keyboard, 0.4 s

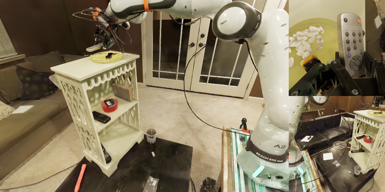R -257 156 812, -59 80 12, -66 -56 50, 45. Camera 963, -2 51 86, 100 3 0

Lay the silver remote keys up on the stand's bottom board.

> d39 r1 s28 x40
